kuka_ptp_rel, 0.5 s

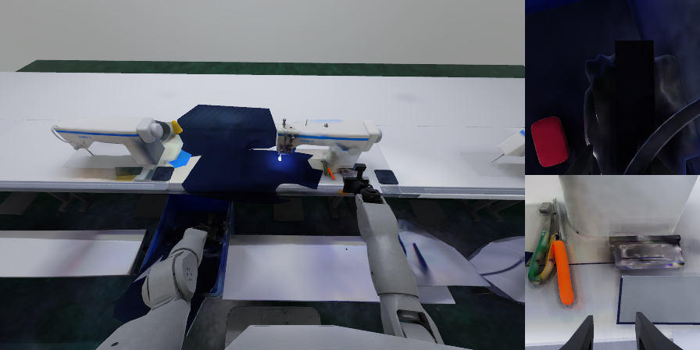R joints -5 -10 -6 81 -7 -31 4, 681 -359 62, 83 -5 -55, -6 -100 0, 27. L joints 26 8 22 -10 -36 4 20, 556 352 -279, 45 -12 -89, -27 -96 -1, 27. Torso joints -281. Base. Camera 158 60 794, 60 0 -80, 0 -100 0

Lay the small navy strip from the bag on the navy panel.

R: PTP_REL {A1 0.00, A2 -0.10, A3 -0.10, A4 0.62, A5 -0.05, A6 -0.62, A7 0.00}
R: GRIP(27.1)
L: PTP_REL {A1 0.57, A2 -0.18, A3 6.70, A4 2.34, A5 -6.86, A6 -1.29, A7 -0.86}
L: GRIP(27.4)
SET_torso({t1 -5.1})
